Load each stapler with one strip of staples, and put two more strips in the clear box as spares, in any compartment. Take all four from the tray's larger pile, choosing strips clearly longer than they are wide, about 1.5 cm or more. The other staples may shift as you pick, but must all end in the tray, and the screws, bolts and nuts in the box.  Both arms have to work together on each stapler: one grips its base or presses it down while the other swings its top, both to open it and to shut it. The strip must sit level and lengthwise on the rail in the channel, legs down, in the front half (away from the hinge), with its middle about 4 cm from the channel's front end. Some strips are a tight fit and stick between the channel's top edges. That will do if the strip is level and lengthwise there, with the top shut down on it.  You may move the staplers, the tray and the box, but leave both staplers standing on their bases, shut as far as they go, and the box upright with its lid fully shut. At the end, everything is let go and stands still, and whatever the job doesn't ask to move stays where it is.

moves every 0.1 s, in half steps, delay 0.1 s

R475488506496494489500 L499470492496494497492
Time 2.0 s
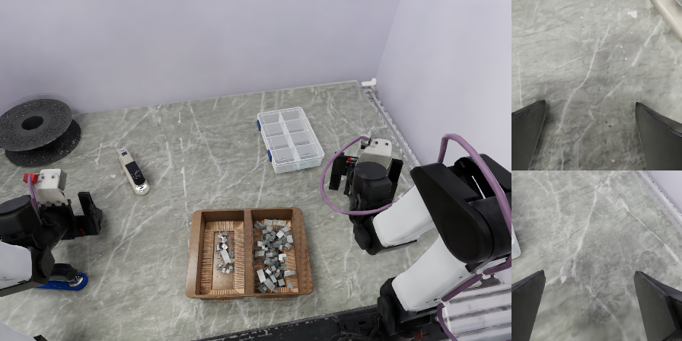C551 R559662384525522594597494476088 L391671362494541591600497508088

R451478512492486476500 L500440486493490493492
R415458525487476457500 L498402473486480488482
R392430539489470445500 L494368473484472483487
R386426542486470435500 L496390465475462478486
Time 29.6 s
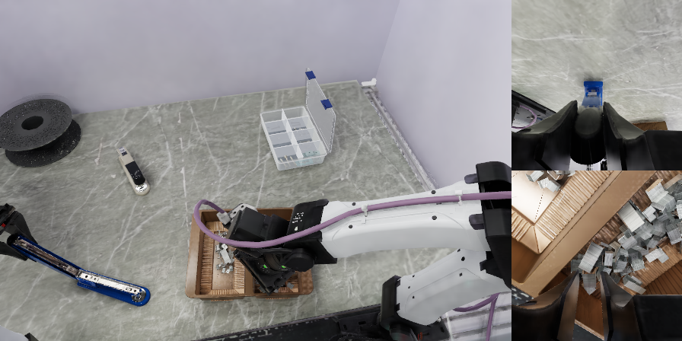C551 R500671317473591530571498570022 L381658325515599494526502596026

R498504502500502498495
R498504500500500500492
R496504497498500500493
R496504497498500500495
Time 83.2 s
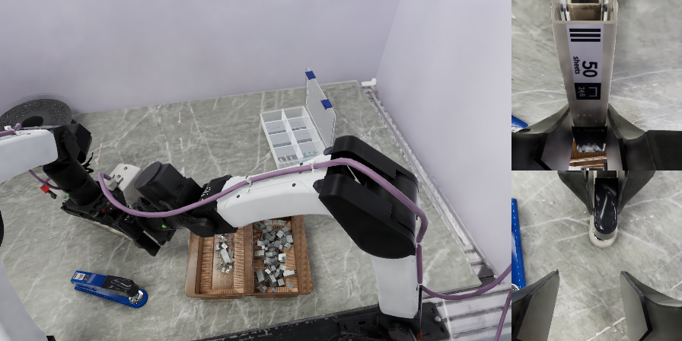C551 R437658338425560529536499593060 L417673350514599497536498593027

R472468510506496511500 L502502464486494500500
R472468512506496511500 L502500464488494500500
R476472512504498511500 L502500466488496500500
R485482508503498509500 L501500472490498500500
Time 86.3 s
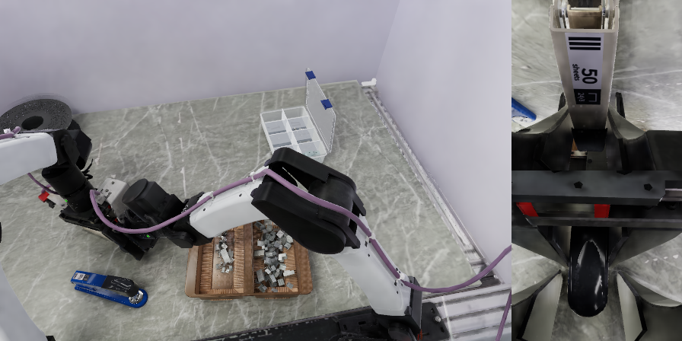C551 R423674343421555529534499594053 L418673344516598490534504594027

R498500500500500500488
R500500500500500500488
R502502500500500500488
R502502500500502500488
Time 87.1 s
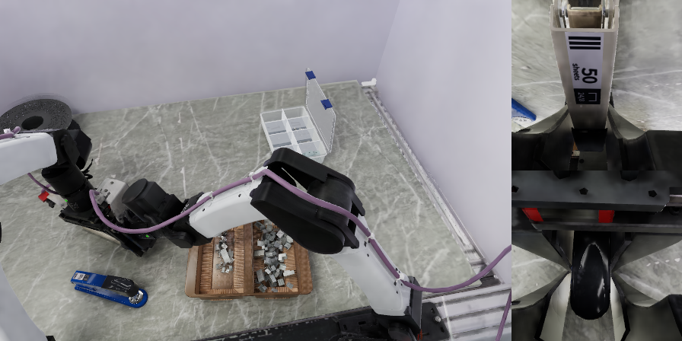C551 R423674343421554528533500594038 L418673344516598491534503594027

R502502500500502498504
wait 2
L498482502500500500506
L493464503
R504502503 L483436507
R506506499 L474414508
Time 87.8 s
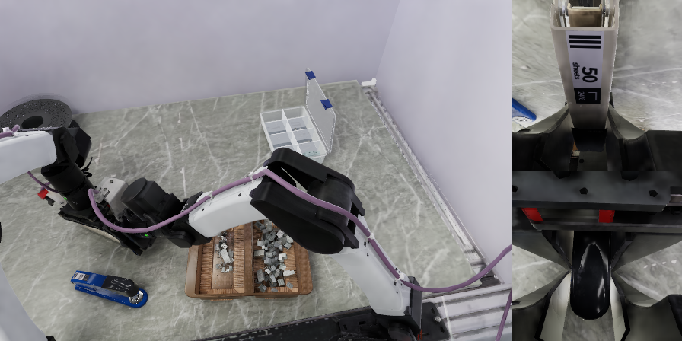C551 R422673344421553530534499594038 L417671345515599491535503594027

R509512493 L460404510
R510514491497498495500 L452404508
R508514489497496495500 L443412511
R508512489496496497500 L441422513
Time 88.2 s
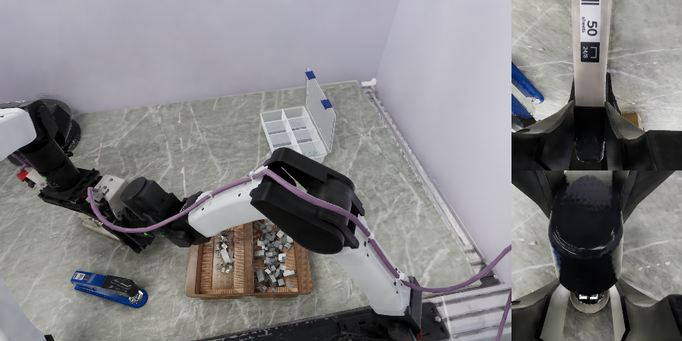C551 R422673345421553531536498593038 L410659349513599492534503594027

R508512489494496497500 L437440514495500493500
R508512491 L439460512491502490500
R505508493 L442484511488504486500
R503506492 L441494513488504486500
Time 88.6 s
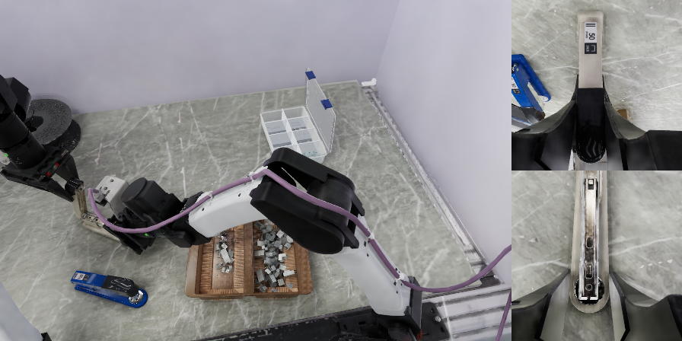C551 R423673344421554531535498594038 L396648354510599496532501595027

R503506494 L437510516490504486500
R505504497 L436522518492506487500
R502504498 L443538517494506487500
R502502498 L448552518496506489500
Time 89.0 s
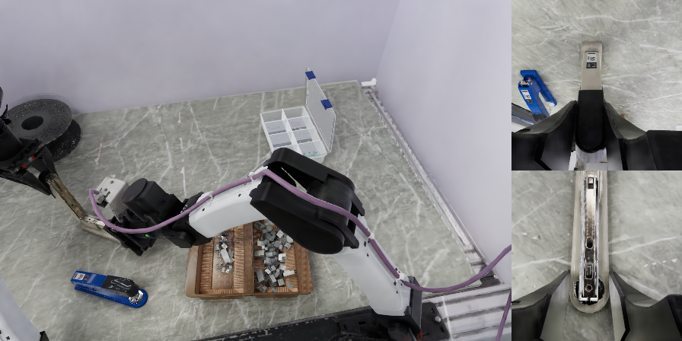C551 R423674343421554529534499594038 L384649357511599493531503595027

L474544510496506489500
L495532505496506489500
L512522502496506489500
L516516501496506489500
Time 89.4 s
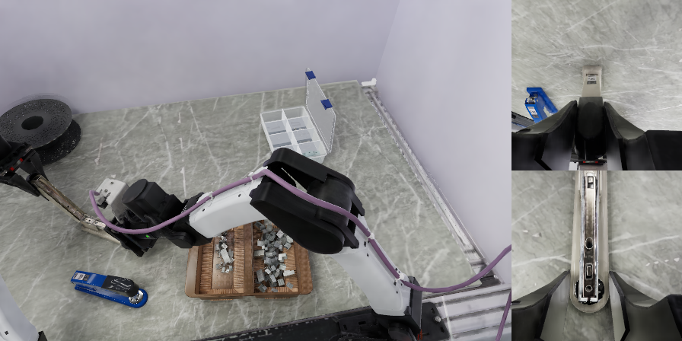C551 R423674343421555528533499594038 L377652359511599494531503595027

L518516501496504489500
L518516501496504489500
L516516501496504489500
L514514498496502489500
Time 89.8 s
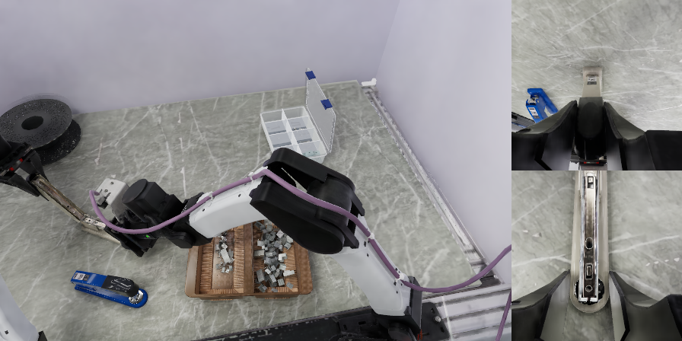C551 R423674343421555528533499594038 L376653359511599493532503595027

L514514498497502491500
L516510499497500491500
L517510497497500493500
L517510497497500493500
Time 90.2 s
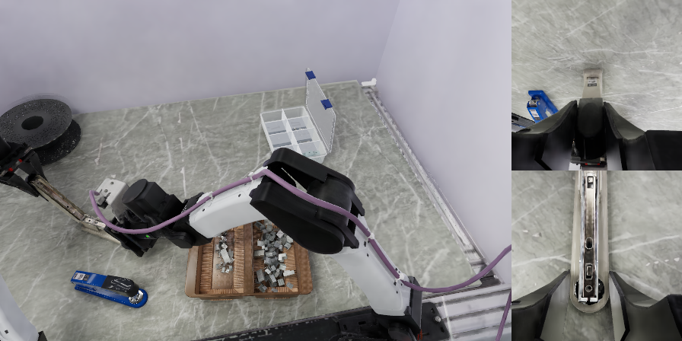C551 R423674343421555528533499594038 L376653360512599493533502594027

L517508497497500493500
L517508497495500493500
L517506497495500493500
L517506497495500493500
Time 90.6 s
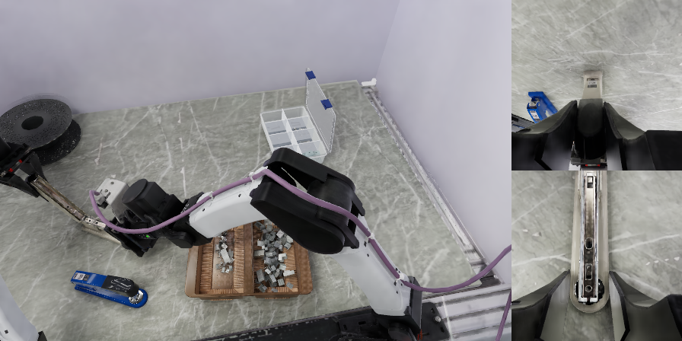C551 R423674343421555528534499594038 L375654360512599494533502594027

L519504497495500493500
L519504497495500493500
L519504495495498493500
L509502497495498493504
L500500500495498493500
L502500500495498493500
L504498499497498493500
R498498502502500500515 L507494497
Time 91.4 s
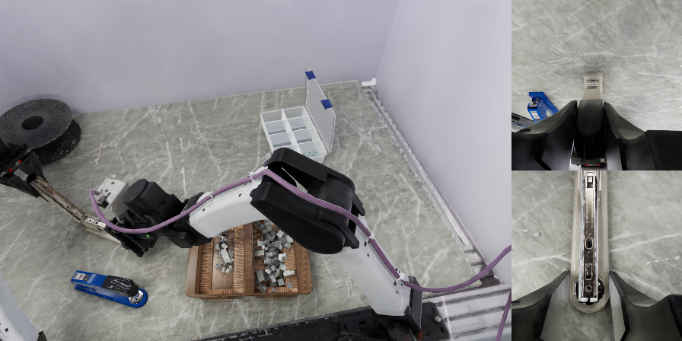C551 R423674343421555528534500594038 L375655360513599492533503594027

R500498502502500500515 L507494497
R500498502502500500513 L507492497
L503488496
L500486498
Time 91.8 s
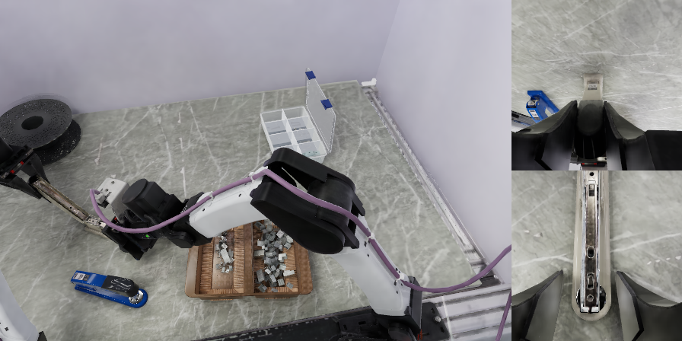C551 R423674343421555528534501594052 L376656360516598491533503594027

L498486498
L498486498
R513480496504500501507 L498486498
R524460492504500501507 L498488498
R537424486504500501507 L498488498
R541388486 L498490500
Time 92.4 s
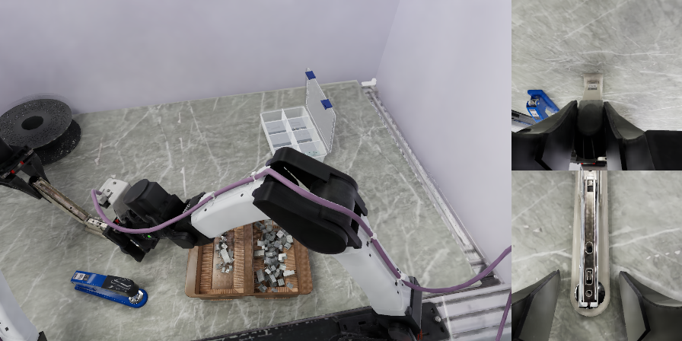C551 R426674342423557528535500594059 L376656360517598491533503594027

R541354486503502505500 L498490500
R538334488505506509500 L498490500
R562360480497520504494 L500492502
R583396473490534496494 L500492502
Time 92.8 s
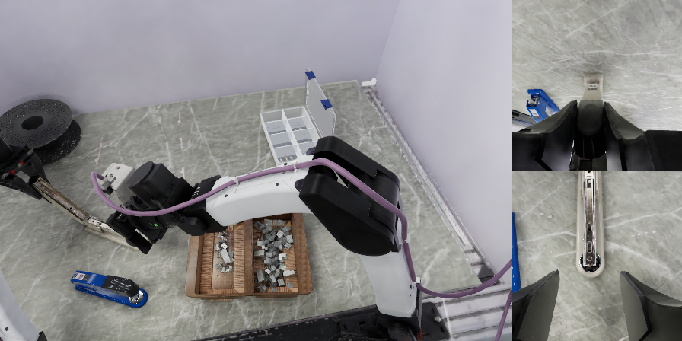C551 R433657340424558530536500593060 L376656360517598490533504594027

R612446459480554487488 L500492502
R633480453473568477491 L500496502
R648498451468580474488
R657502457468588473490
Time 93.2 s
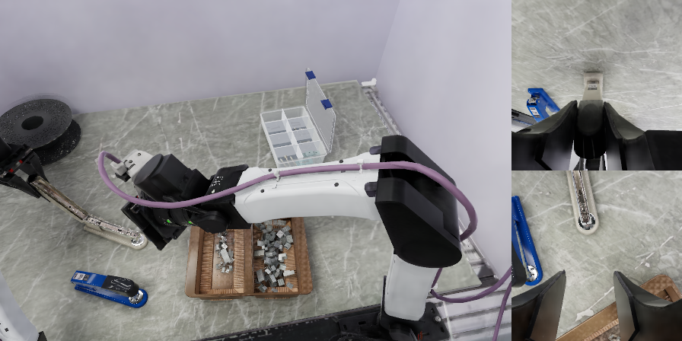C551 R448648334437566540556504583046 L376655360516598492533503594027

R663502458468594473488 L498506502
R667504456470596473489 L498506502
R668508454470592473488 L498506502
R663510456474590473490 L498504502
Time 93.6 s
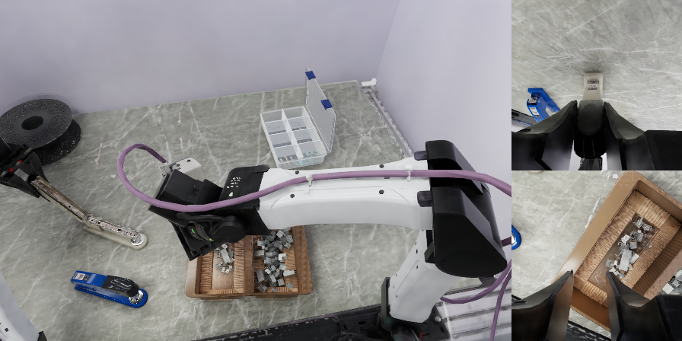C551 R470649327466581548585504553031 L376654360515598492533503594027

R648528461481570481492 L498506502
R632548463488552486500 L498504502
R602554472495532491500 L498504502
R564544480500518498500 L498504502
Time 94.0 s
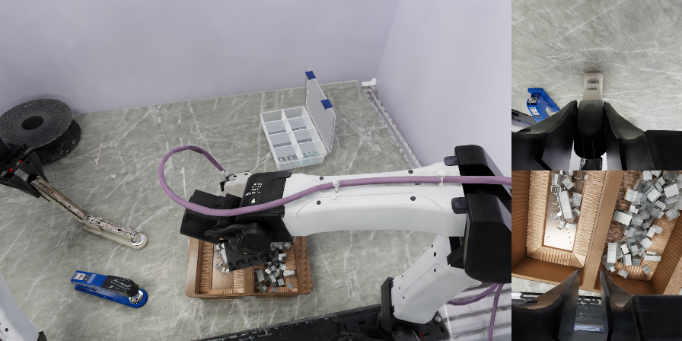C551 R492655321492589544597497523021 L376654360515598492533503594027

R523520494505510505500 L500504502
R502506500507506507500 L500504502
R487494506506504511500 L500504502
R485492508506502511500 L498504502
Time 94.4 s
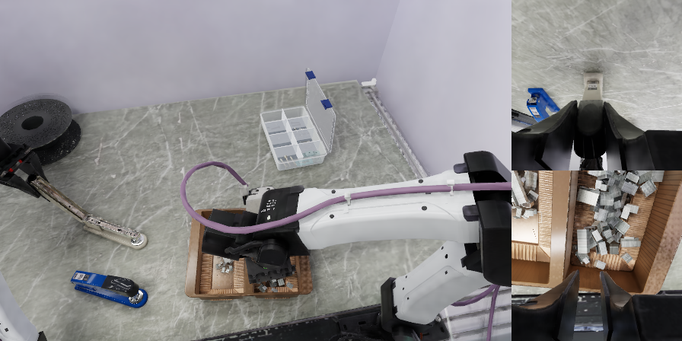C551 R500660318498590543598494518021 L376654360515598492533503594027

R487492508507500509500 L500504502
R489492508507500509500 L500504502
R491494507507500507500
R493496505505500505500
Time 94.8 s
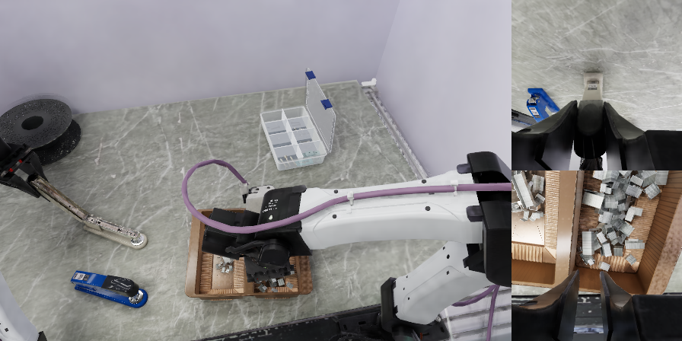C551 R498659319495589544598497518021 L376654360515598492533503594027

R495498503
hold
hold
hold
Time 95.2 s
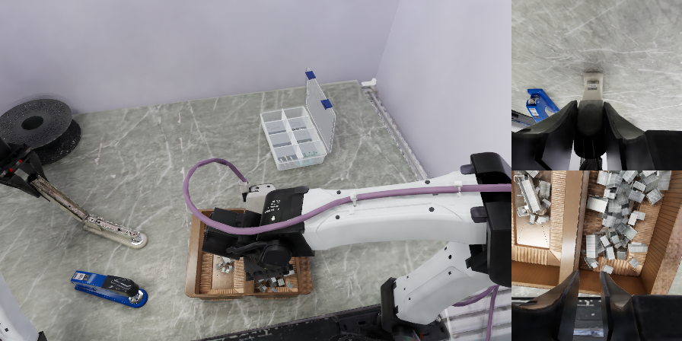C551 R498658319493588546598498517021 L376654360515599492533502594027

hold
R500524498498504498500
R498544500498510498500
R498560500498508498500
R496566499498506498500
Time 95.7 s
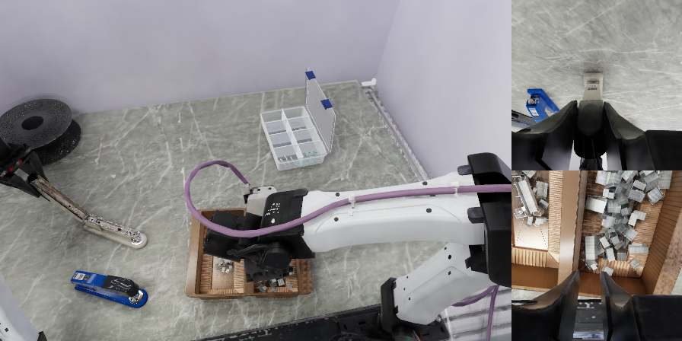C551 R498661319494588546599498515021 L376654360515599492533502594027

R494548499
R490526500
R489510502
R494508501
